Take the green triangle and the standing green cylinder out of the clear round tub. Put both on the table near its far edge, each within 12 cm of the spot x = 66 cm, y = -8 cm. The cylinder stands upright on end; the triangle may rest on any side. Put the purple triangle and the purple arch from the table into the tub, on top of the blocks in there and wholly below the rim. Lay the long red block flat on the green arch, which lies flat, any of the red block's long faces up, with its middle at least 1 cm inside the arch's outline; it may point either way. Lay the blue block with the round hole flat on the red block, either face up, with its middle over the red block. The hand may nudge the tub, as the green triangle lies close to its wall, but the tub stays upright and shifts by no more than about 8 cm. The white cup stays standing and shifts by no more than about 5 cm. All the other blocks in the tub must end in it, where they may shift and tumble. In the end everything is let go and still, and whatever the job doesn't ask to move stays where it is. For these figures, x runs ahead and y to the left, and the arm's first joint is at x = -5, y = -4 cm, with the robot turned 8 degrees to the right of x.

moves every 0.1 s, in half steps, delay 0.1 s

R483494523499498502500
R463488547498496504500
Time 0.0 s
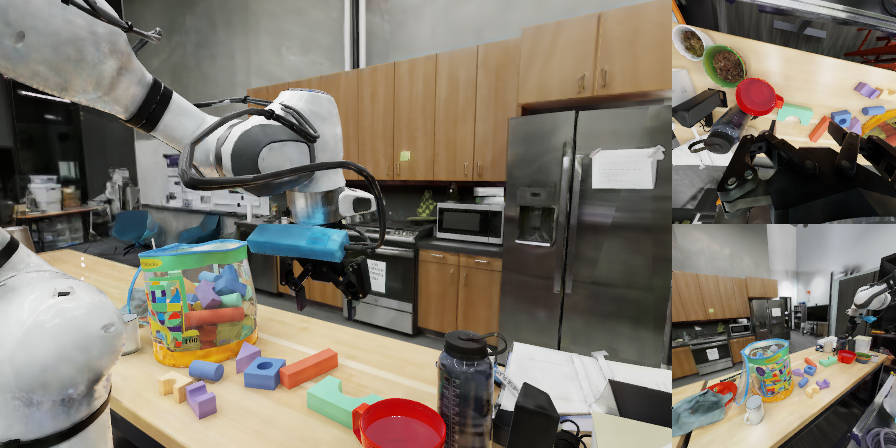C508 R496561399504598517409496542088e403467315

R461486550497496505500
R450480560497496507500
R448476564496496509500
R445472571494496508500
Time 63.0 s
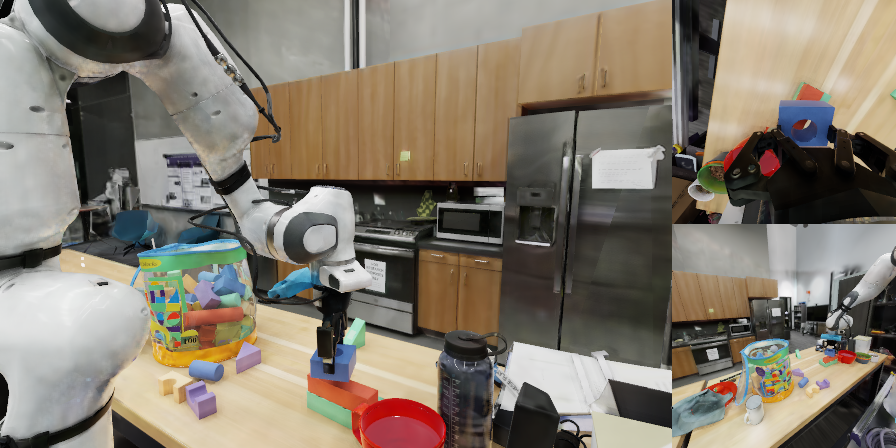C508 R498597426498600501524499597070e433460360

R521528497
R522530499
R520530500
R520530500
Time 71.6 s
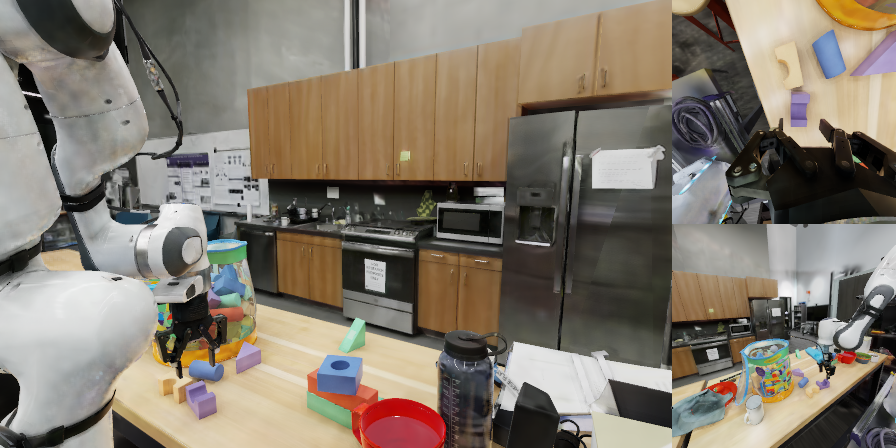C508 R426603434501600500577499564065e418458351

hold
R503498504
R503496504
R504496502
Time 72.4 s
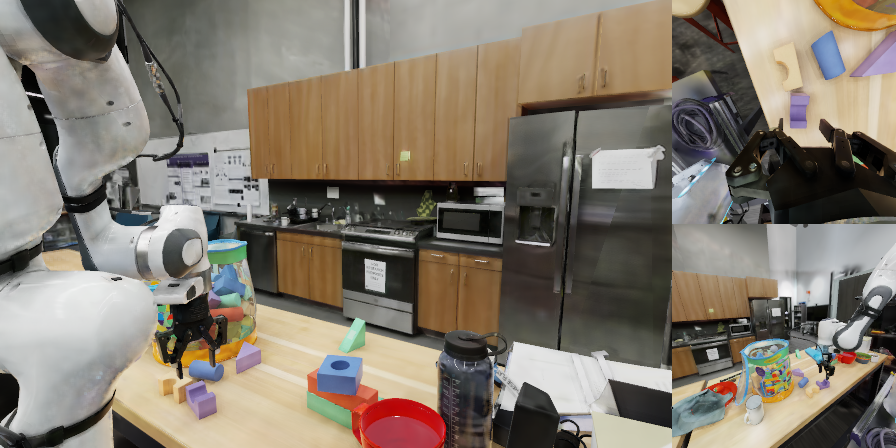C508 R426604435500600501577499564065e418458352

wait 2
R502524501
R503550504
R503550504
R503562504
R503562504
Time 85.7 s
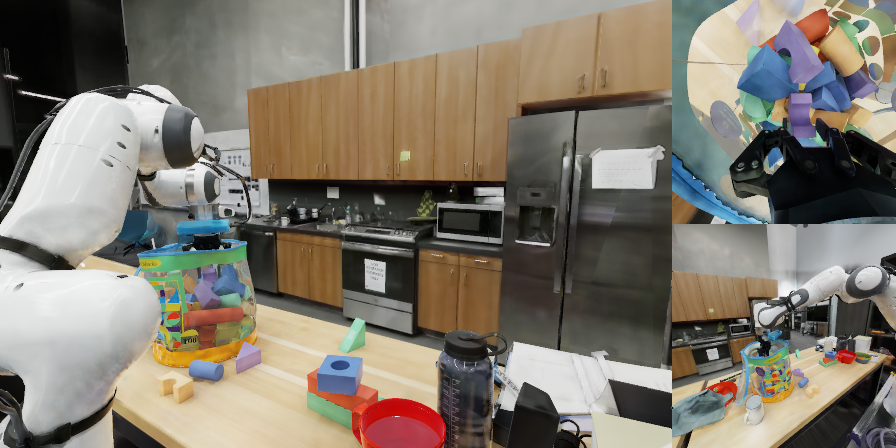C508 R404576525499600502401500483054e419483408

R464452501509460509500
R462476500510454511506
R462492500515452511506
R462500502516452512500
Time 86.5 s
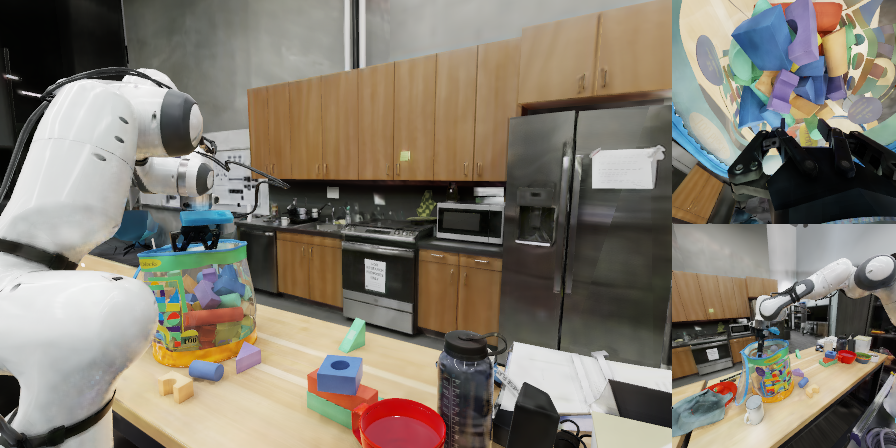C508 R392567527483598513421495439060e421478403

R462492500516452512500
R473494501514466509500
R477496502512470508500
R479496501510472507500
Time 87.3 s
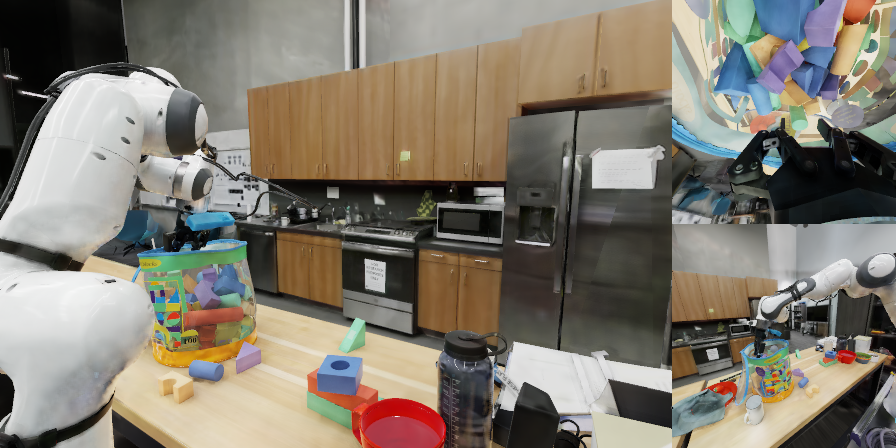C508 R385566527471595516444497417060e423477401

R480498506510478507500
R486500507506484505500
R492500507505492504500
R496502509
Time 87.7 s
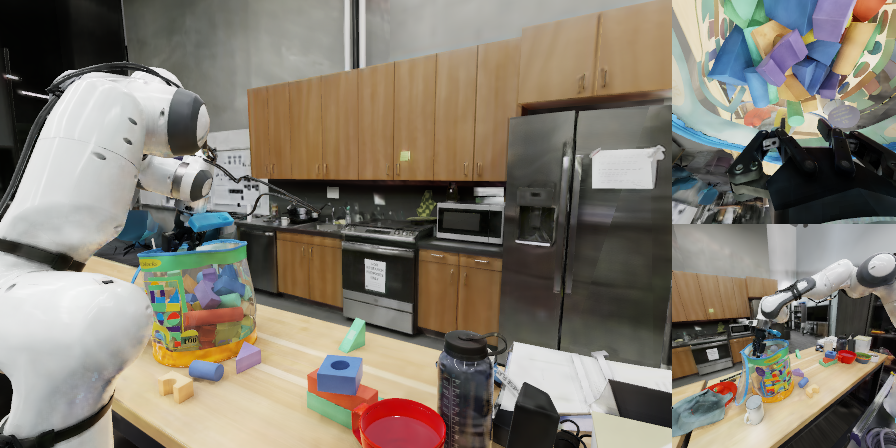C508 R382565527468593516452499412060e424477401

R497502507
R497502507
R497502507
R497502507
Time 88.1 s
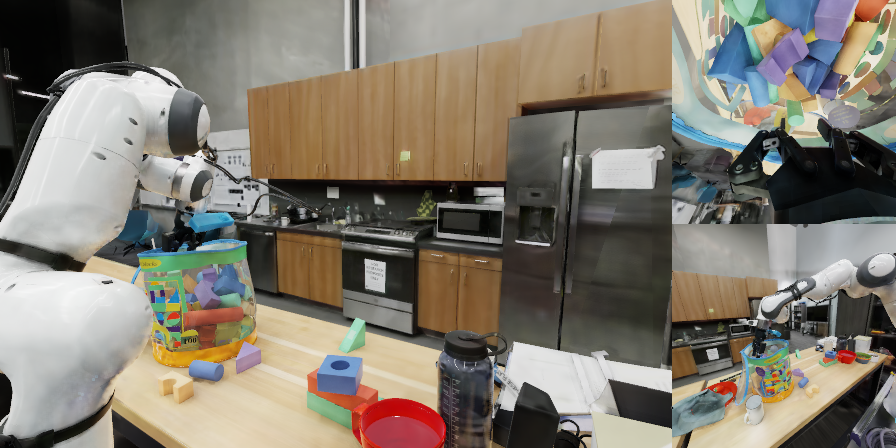C508 R382565527467593517453500412060e424477401

R497502507
R497502505
R497502505
R498500504
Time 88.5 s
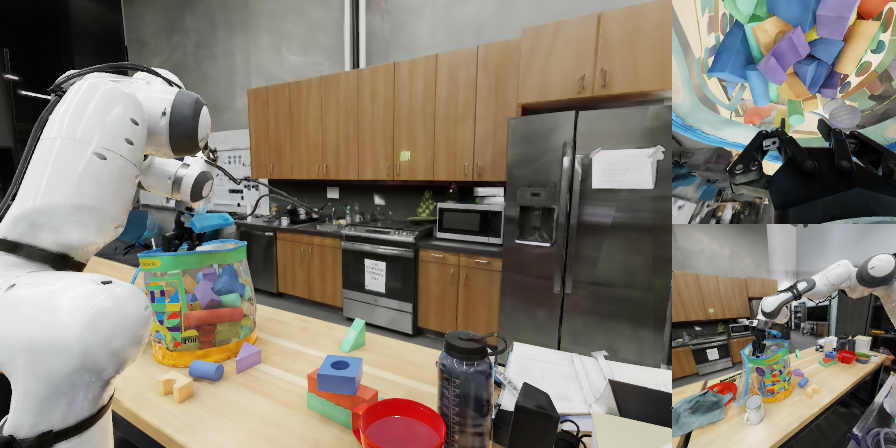C508 R382565527467593517453500412060e425477401

R498498504
R498498504
R500498504
hold
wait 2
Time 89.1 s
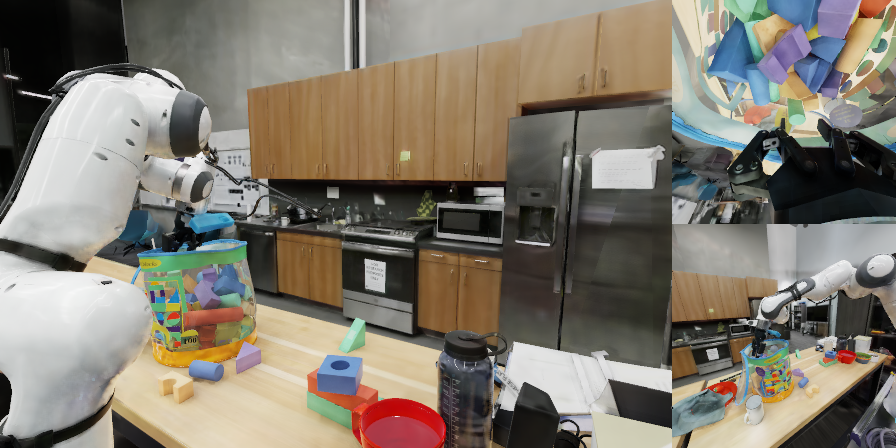C508 R382565528466593518453500412060e425477402

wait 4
R492516503
R483534508
R477548511
R475556517
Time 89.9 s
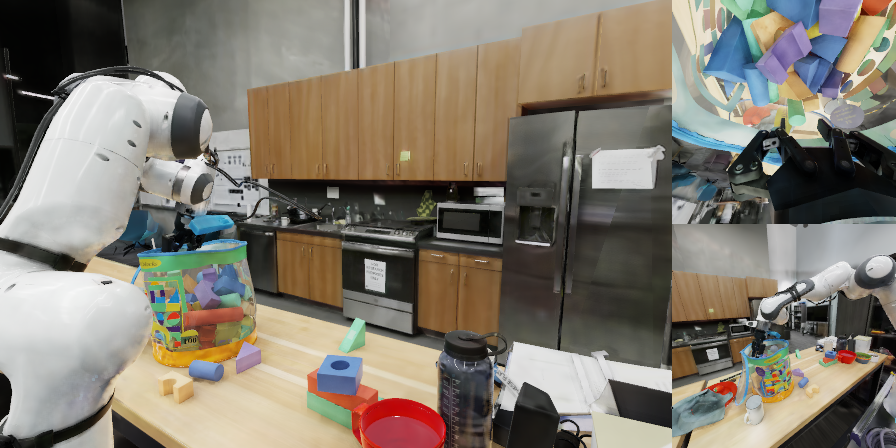C508 R381567528466592517453499412060e425478403

R482544516
R488538516
R495532515
R498528514503500495500
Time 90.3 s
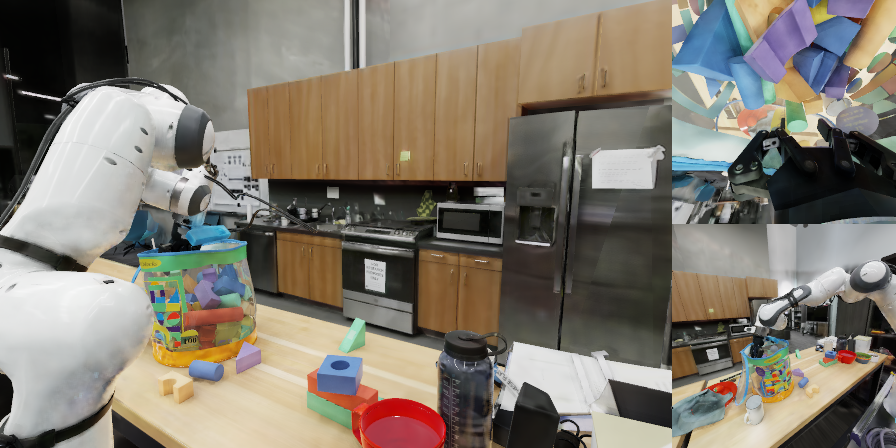C508 R377574529464592516454497411060e424482406

R501520512503500493500
R501520512502500492500
R501520512503500493500
R501520512503502493500
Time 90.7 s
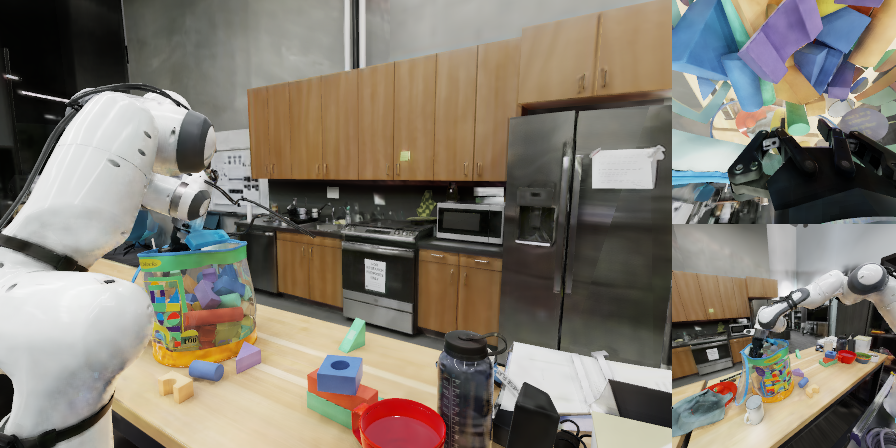C508 R375577529463592515454497411060e424483408

R503524512503502493500
R504524511502502492500
R507520510502502490500
R507514510502502490500
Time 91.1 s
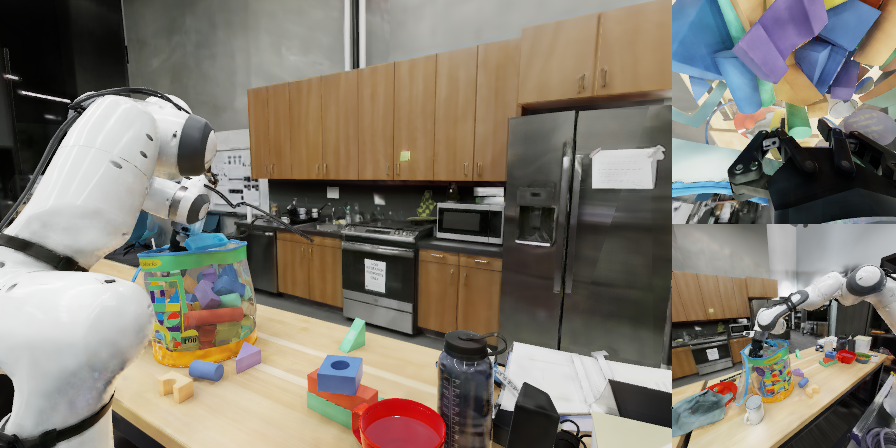C508 R375580530463592515454497411060e424484409

R507508510503502493500
R507504508503502493500
R510504507502502492500
R510504507502502492500
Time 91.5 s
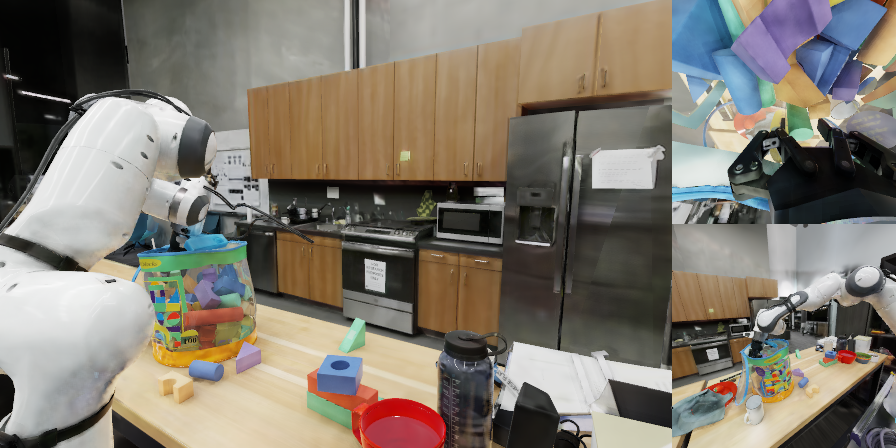C508 R375580530464592516455497411060e424485409

R506504505501502494500
R503504504
hold
hold
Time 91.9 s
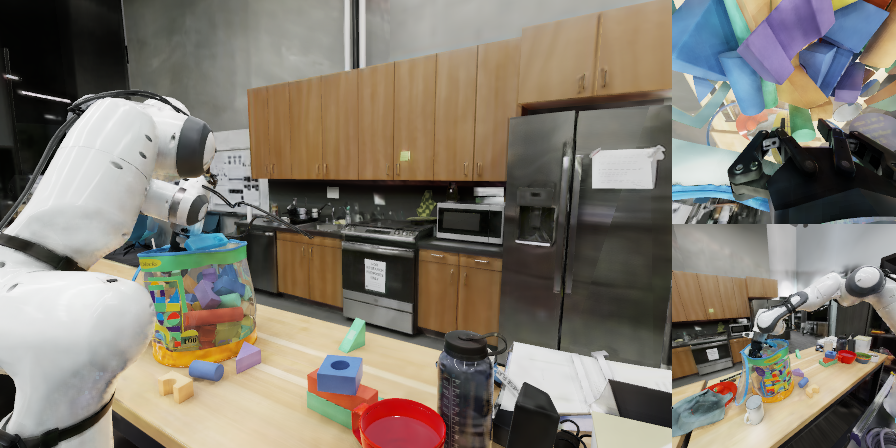C508 R375581531466593516454499411060e423485410

hold
hold
hold
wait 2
R500500500500500500460
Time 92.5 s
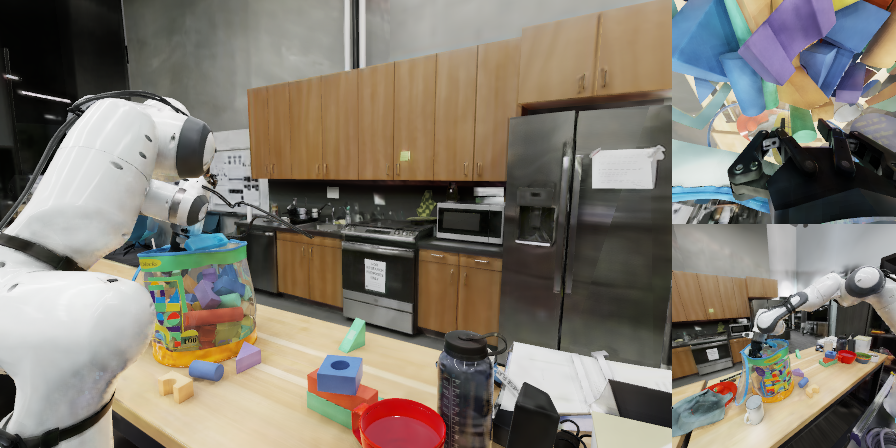C508 R375581531467593516454499411060e423485410

R500500500500500500460
R500500500500500500460
R500500500500500500460
R500500500500500500463
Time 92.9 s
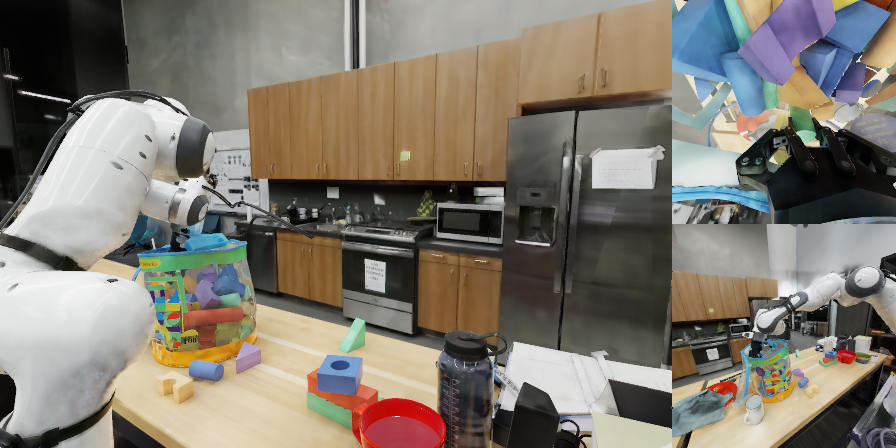C508 R375581531467593517454499411034e423485410

R501500498500500500467
R501500498500500500467
R501500498500500500467
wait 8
R510470493500506500490
R518440489502510501490
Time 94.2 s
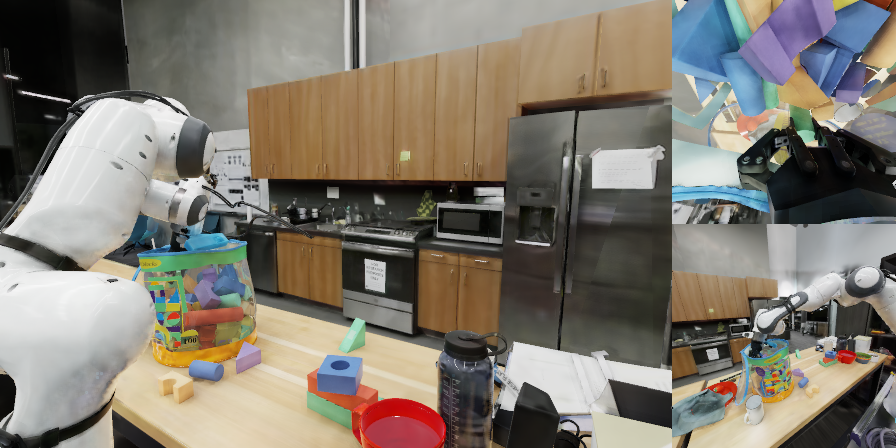C508 R375581531467593517453499411032e423485409

R530402483502516501490
R539374474500520500490
R544356463500522500490
R544352454497522501490
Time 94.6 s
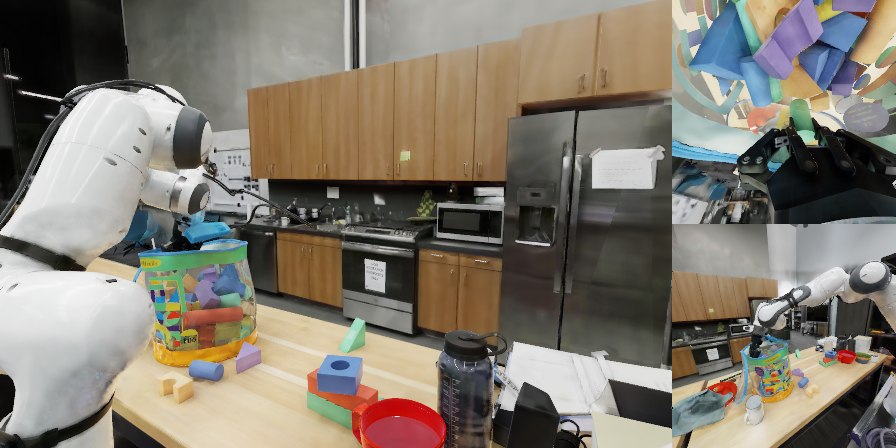C508 R380567533469592522445502416032e423480404

R540356448496522503490
R539364445496522505490
R545372446496522505490
R551376447496524505490
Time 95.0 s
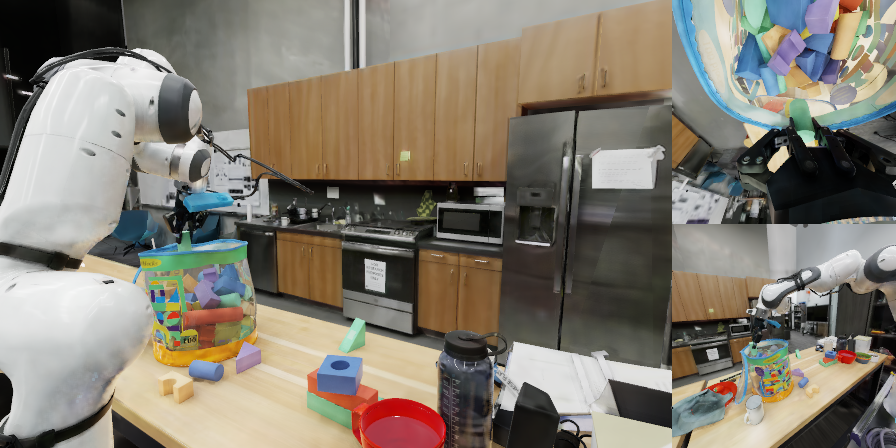C508 R386548530472592526437503422032e423473395

R572390450496526505490
R588402448496526505490
R595434452496524505490
R595460456495520506490
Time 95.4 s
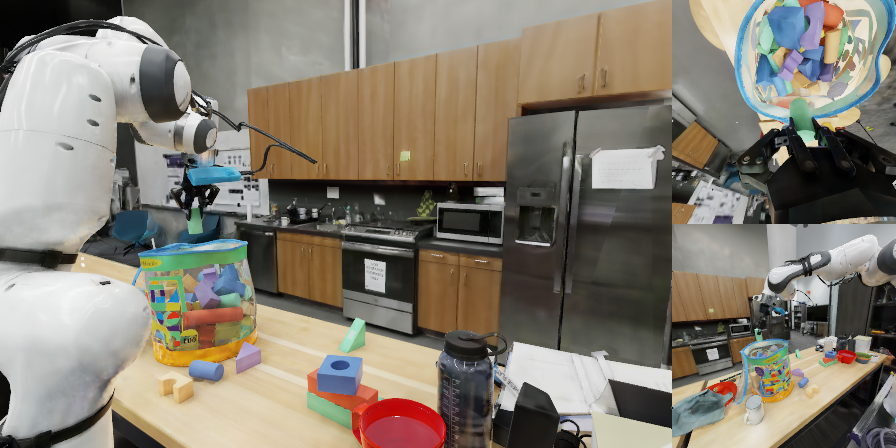C508 R398531526476592531427504431032e423467387

R589480460495518506490
R558492465495512506490
R555496468497510507490
R557496467497510507490
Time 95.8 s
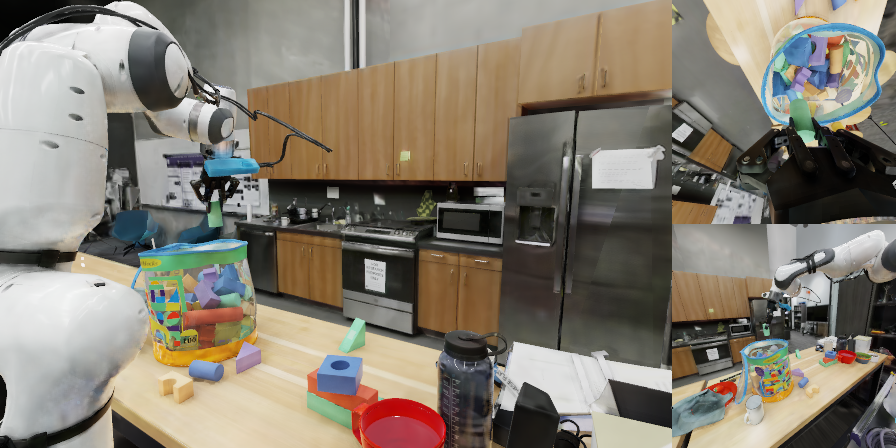C508 R414528524479592532420503439032e424465382

R572494468499512506490
R556494469499510506490
R558498470499510506490
R562502471500510504490
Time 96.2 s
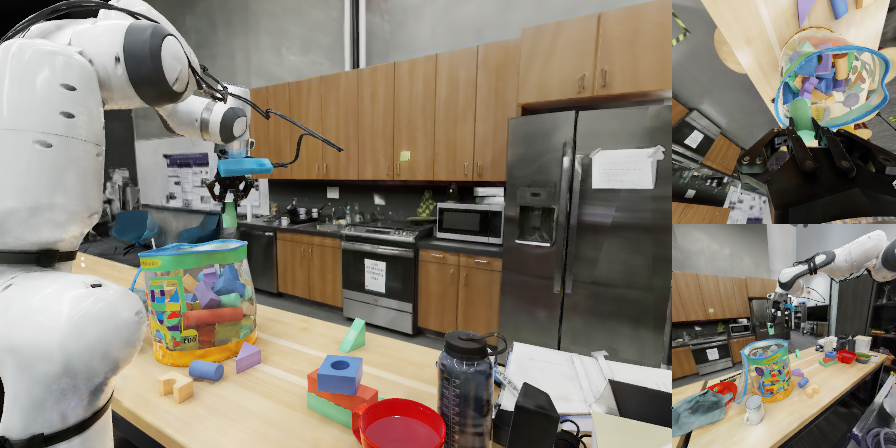C508 R424528522481592533416502445032e426464381

R572506474502510505490
R554504479502508505490
R554512479504508506490
R555522482504510506490
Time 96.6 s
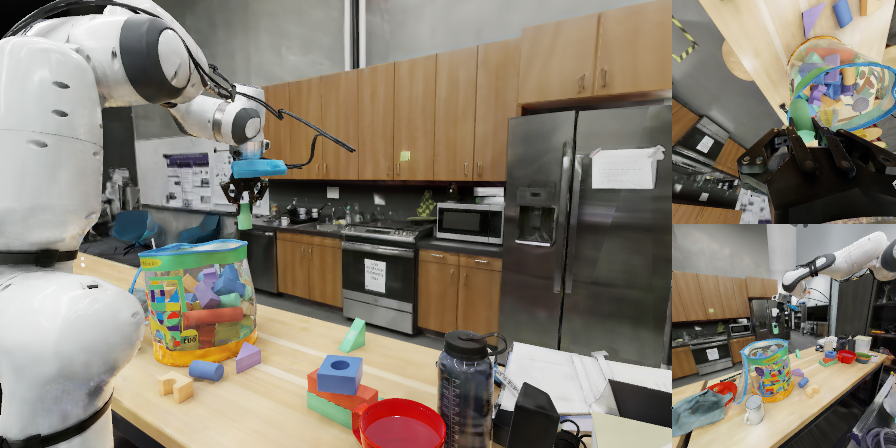C508 R436529520483593534413502451032e427464379

R565532479504512506490
R549524481502508505490
R545534484504508506490
R543544489505510504490
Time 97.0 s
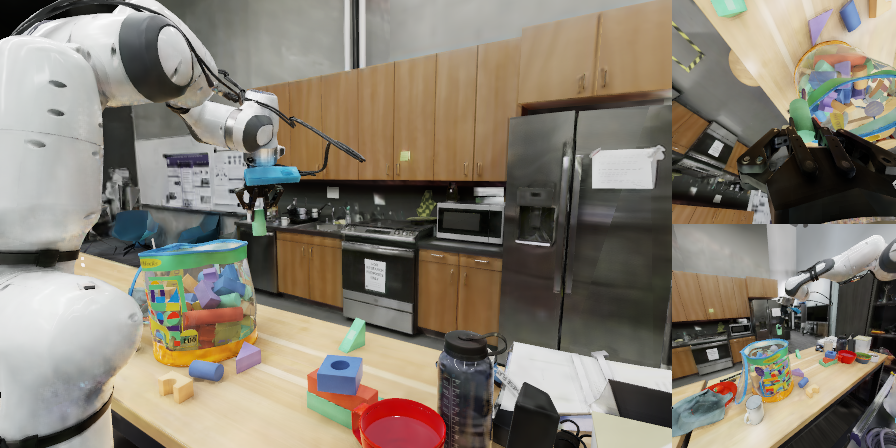C508 R447535518485592535409502458032e429464379

R549556490505512504490
R536546490504508506490
R532554493504508506490
R532562497504510506490
